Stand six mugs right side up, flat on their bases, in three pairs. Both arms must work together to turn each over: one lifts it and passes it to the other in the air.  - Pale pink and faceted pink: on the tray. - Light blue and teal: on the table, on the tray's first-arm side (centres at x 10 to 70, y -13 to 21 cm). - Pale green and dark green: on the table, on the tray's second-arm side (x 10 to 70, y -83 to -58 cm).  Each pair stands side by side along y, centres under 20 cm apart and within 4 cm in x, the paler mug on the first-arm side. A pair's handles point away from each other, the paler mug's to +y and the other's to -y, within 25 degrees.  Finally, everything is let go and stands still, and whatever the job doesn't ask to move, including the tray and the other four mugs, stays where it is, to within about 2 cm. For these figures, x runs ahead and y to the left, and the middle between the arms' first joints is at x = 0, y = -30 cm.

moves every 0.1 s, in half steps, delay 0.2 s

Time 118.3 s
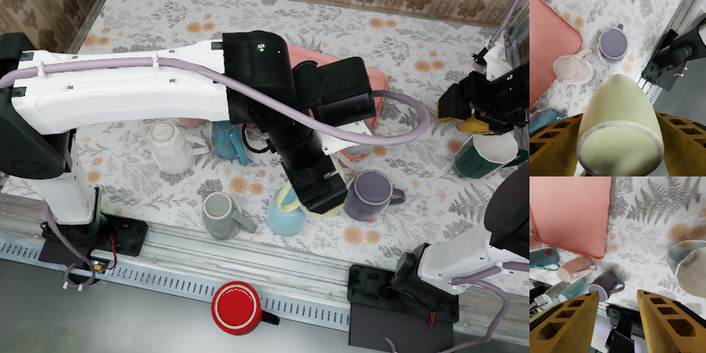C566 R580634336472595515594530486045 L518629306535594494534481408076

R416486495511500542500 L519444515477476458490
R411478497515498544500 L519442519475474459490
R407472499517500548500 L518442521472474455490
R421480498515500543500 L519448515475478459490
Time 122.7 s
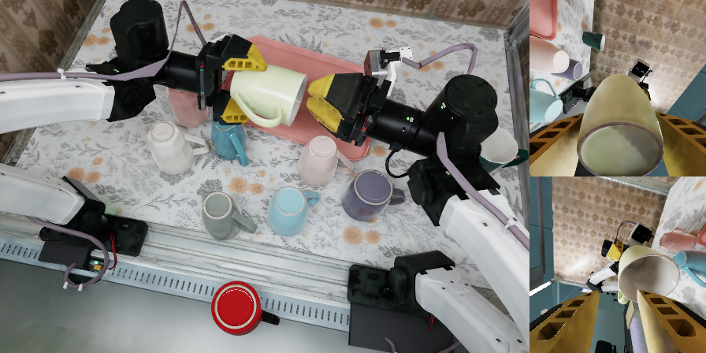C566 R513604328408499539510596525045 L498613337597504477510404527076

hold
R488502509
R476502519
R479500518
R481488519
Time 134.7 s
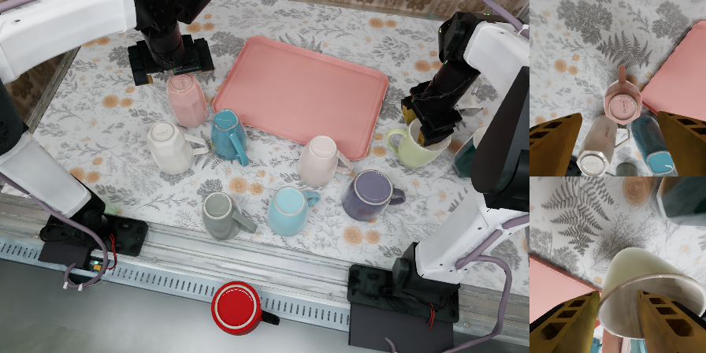C566 R576659346500600495533496406044 L452646370490595530596502528092

R504464530514500499500 L514550517505504496500
R504442530514500499500 L514540517506504494500
R504426530514500499500 L514534517505502496500
R502430526513500498500 L512522516505502496500
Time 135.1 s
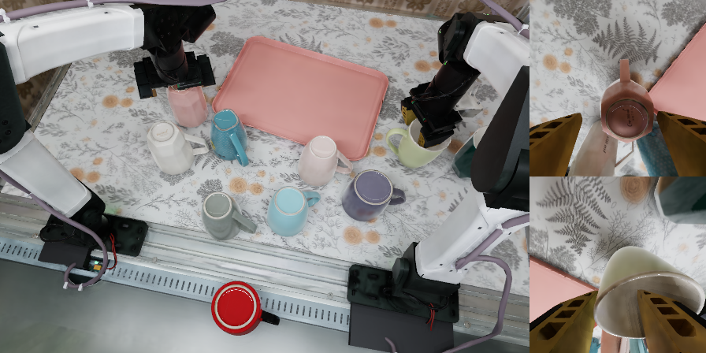C566 R576658346500600495533495406045 L451655369489595529596502528092

R500436516510500499500 L511516513505502496500
R500442512510500499500 L508512511
R502444513510500499500 L507512508
R502446517512500500500 L507508508
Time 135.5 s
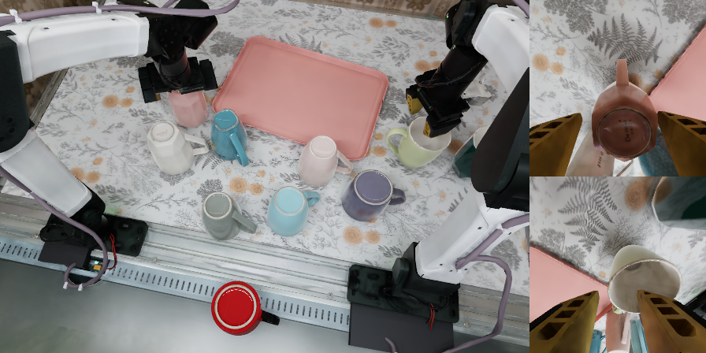C566 R577652348500600496533496406045 L452658370490595531596501527092

R502448517513500498500 L507508508
R502452517513500498500 L505508507
R500454516513500498500 L506510506
R502454517513500498500 L504510505
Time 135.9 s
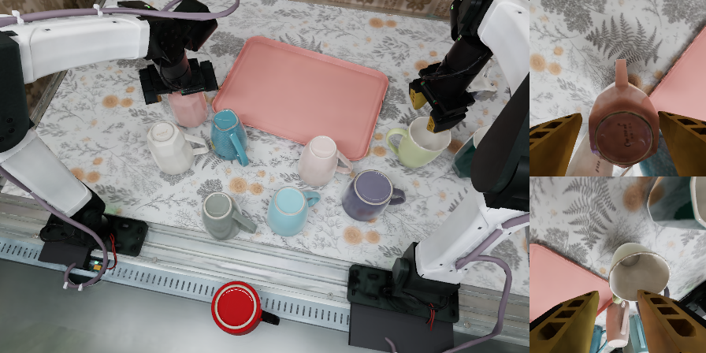C566 R577648347500600495533495406045 L452659371491595531596500527092

R502456517513500498500 L504510505
R502462517513500498500 L506508506
R502468517513500498500 L506506506
R504472518513500498500 L506506506
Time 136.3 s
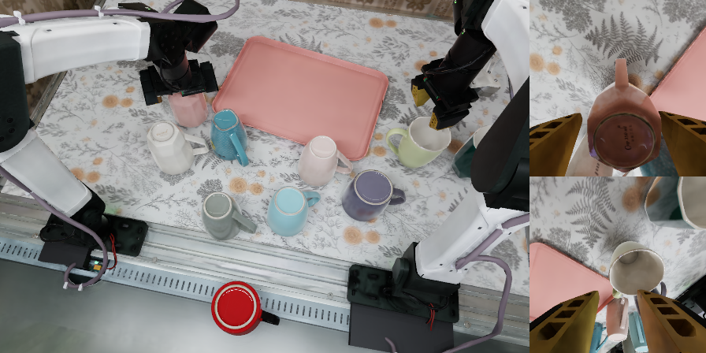C566 R577645347500600495533495406045 L452660371491594532596500527092

R503472520514500499500 L504504505
R502476517513500498500 L504504505
R500482512510500499500 L503502504
R501486507509500500500
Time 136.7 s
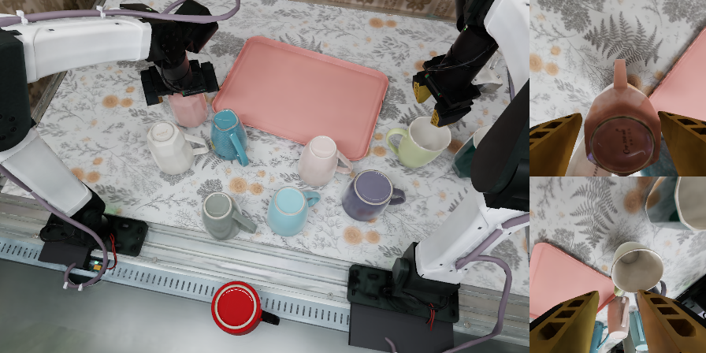C566 R577643348500600496533496406045 L453661371491594532596500527092

R502488508507500499500
R501490507507500499500
R499496506
R500500504
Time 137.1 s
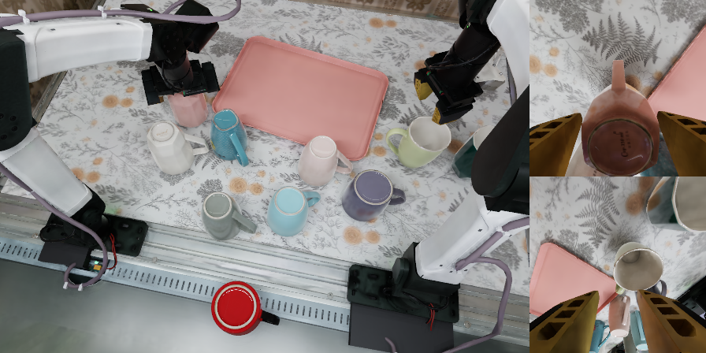C566 R577642349501600499533499405045 L453661371491594532596500527092

R500502504
R500504504
R500504504
R501504503
